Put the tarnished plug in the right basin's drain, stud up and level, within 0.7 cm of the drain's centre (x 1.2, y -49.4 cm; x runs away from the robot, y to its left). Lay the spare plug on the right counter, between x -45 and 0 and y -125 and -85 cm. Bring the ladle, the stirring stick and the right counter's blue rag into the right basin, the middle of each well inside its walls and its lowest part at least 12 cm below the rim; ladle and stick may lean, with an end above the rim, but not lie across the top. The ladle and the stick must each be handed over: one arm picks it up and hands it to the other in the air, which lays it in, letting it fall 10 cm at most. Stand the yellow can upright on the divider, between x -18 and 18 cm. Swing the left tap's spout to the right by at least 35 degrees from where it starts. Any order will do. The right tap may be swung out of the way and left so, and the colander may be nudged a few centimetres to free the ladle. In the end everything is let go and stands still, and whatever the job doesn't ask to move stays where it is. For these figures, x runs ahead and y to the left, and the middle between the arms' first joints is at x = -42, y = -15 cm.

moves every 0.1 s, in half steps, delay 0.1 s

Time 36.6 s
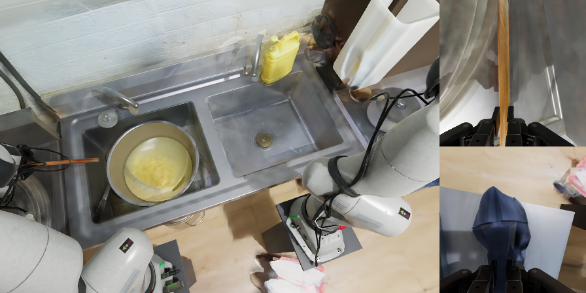C567 R691729330501600499413501451014e609582304 L323737334498596528493472596013e397595269

R354416555502478505490 L604364470495496496490
R331446560500474506490 L641388454489488494490
R325466559499470504490 L670426439484482492490
R329474559495468502490 L685452431480478491490
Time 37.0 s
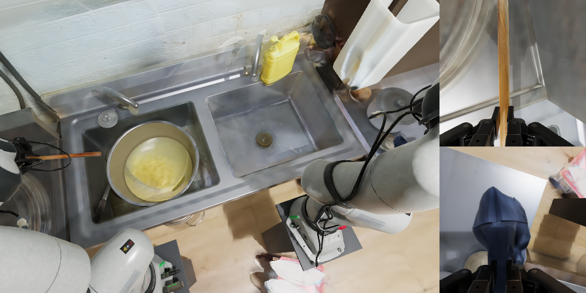C567 R670718340498600501420499440013e596577287 L335722334499596528491472596013e409586261

R333476554494466500490 L686466434480476491490
R338476551492462499490 L682470441483476494490
R339476548491456495490 L678474456487480495490
R342476546490452492490 L676476468491482497490
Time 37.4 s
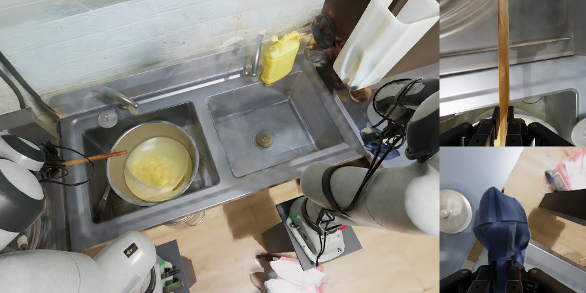C567 R642717350495600498434496425013e589576278 L362721327503598519480482596013e423579253

R343478545489448490490 L672480486494484500490
R343480545487446489490 L670484498496486501490
R343484543489446488490 L667488514500490500490
R341486544493444489490 L665492526503490499490
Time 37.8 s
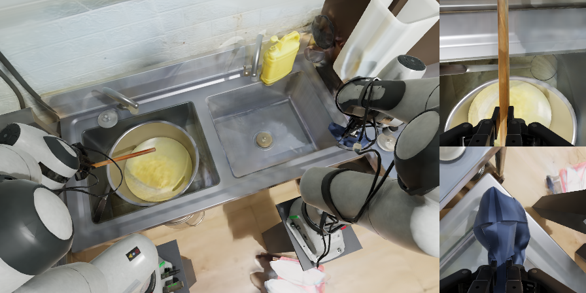C567 R616716357499600493459493409013e585576274 L389722326505599515474487596013e434577247

R337490541496444492490 L661496535504492499490
R334494537500444494490 L661498542507492498490
R331498534503444497490 L661498543507492498490
R329506534507442498490 L662502546508492496490
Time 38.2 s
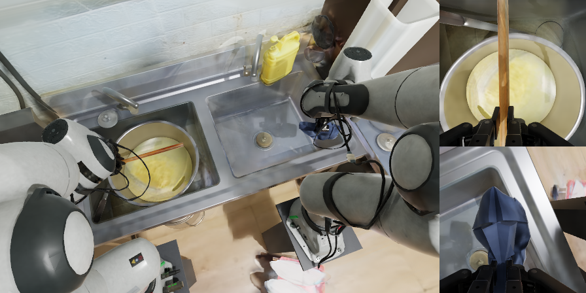C567 R590716362505600492490492401013e584576275 L414724332506599516473486595013e440576247

R327512535511442500490 L659506549506492496490
R325518534510440501490 L658512551506492496490
R327536535508438503490 L636514547504492495490
R326548537506436502490 L616514545504492495490
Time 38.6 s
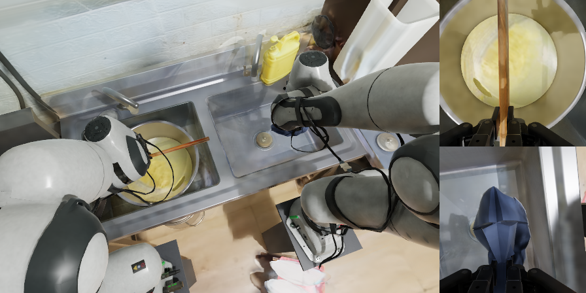C567 R563718365507600500521499402013e583576278 L438725337506598520471483594013e443577248

R340584539501440504490 L573508538502494494490
R353614540496442505490 L539502533501496496490
R388652537490450503490 L516498527
R414680534485456501490 L509494522
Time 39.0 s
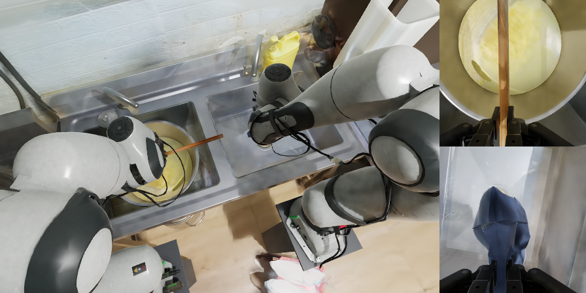C567 R541727366504600506550503414013e576577293 L449728340508598521470482594013e444578253

R437698529482464502490 L508492520
R448706528480468504490 L506492519
R458704528484474503490 L507494517
R465700528487476502490 L502496511
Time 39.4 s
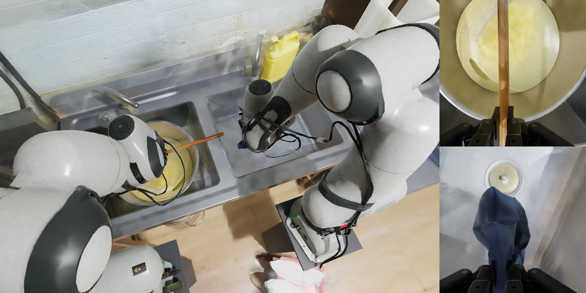C567 R532752366502600498565497424013e566588323 L450727342508597522469482593013e444578254

R473690529492482499490 L501500504
R480682527496486499490
R485660524499490497490 L501502496
R490640522501492498490 L504500495
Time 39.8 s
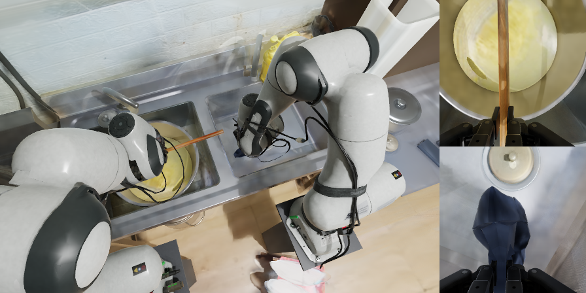C567 R529778367501600493570494429013e556608343 L449727343508597522468482593013e443578254

R493596521503492499490 L503498497
R495558521503494499490
R497528520
R497510520
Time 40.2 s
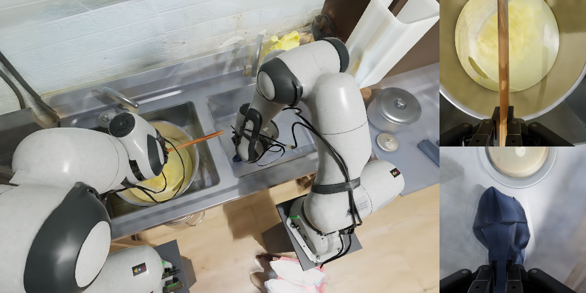C567 R528792367501600492571494430013e550621350 L450727343508597521468483593013e443578254

R500506517
R502506513
R503508510
R502508505
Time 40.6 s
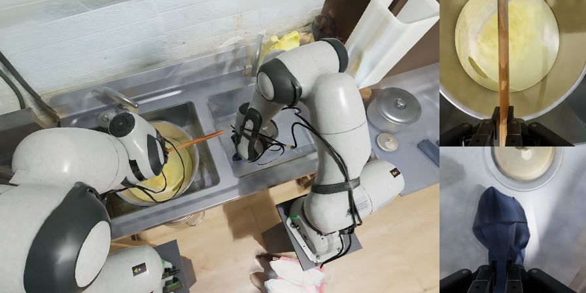C567 R528792369501600494572495431013e550621350 L450727343508597521468483593013e443578254

R502508501
R501508498
R501506498
hold
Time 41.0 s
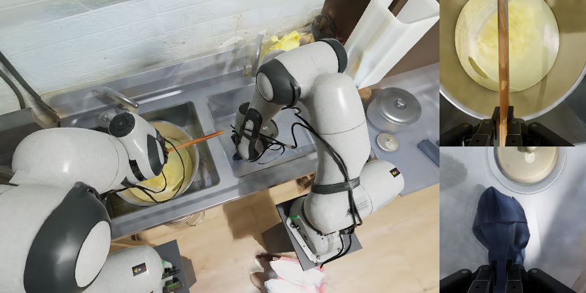C567 R528792370502600494573494432013e549622350 L450727343508597521468483593013e443578254

hold
hold
hold
hold
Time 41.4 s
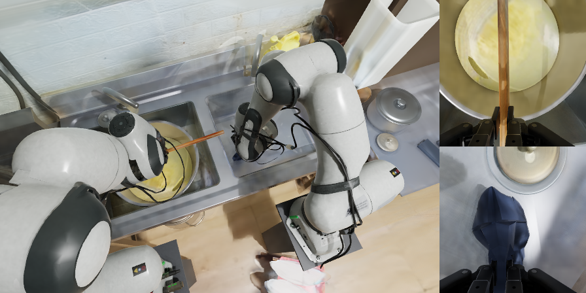C567 R528793370502600493573494432013e549622351 L450727343508597521468483593013e443578254

hold
hold
hold
hold
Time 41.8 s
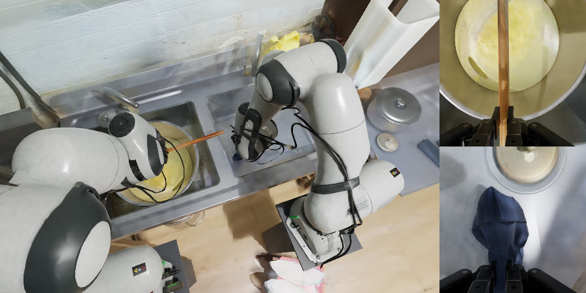C567 R528793370502600493573494432013e549622351 L450727343508597521468483593013e443578254

hold
hold
hold
hold
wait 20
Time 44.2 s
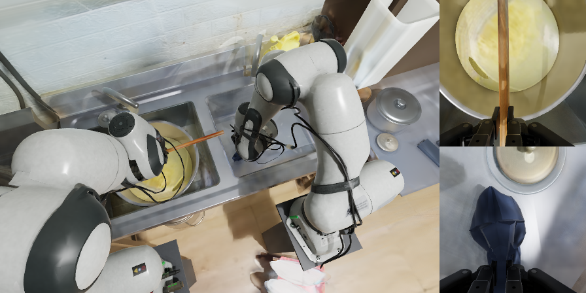C567 R528793370502600493573494432013e549622351 L450727342508597521469483593013e443578254

hold
hold
hold
hold
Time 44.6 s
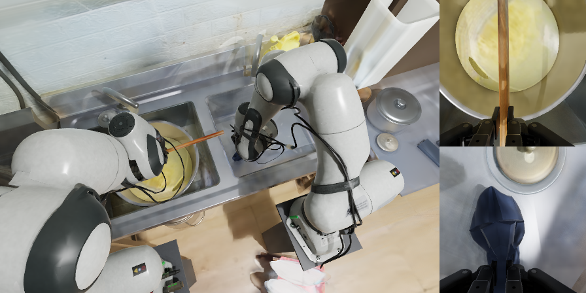C567 R528793370502600493573494432013e549622351 L450727342508597521469483593013e443578254

hold
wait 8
R500500500500500500537 L502500501499498504490
R500500500500500500537 L501498503497498508490
R503466499503502499537 L501498503497500508490
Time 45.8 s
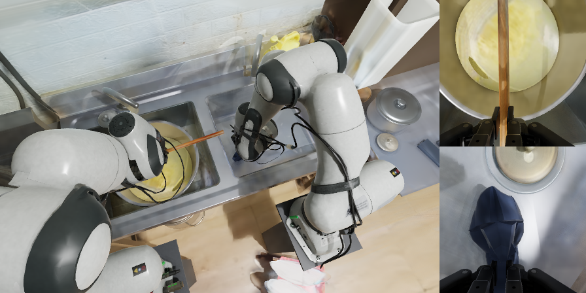C567 R528793370502600493573494432018e549621350 L450727342507598521468483593013e443578254

R504434499503502497527
R507380498506506494515
R512340496510508491500
R513310494510508489500
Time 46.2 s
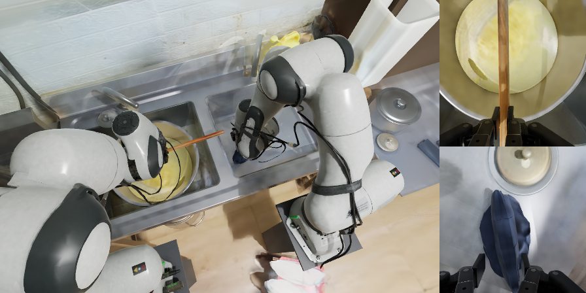C567 R529785371503600495572494431050e551614346 L450726343505598520468482593013e443578254

R516298491512510489500
R513296488510518491500
R509298486508526494500
R499304485503538499500
